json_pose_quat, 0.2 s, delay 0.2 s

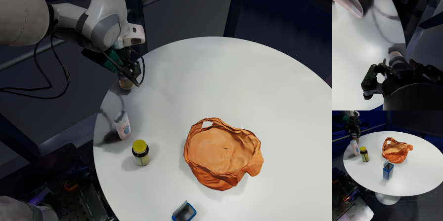R 493 274 56, 0 0 -100, -37 93 0, 84. Camera 286 -314 770, 30 44 -85, 83 -55 0
{"arm": {"position": [0.493, 0.274, 0.056], "rotation": [0.001, -0.187, 0.982, 0.001], "gripper": 0.084}}

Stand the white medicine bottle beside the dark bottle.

{"arm": {"position": [0.496, 0.273, 0.058], "rotation": [0.000, -0.187, 0.982, 0.001]}}
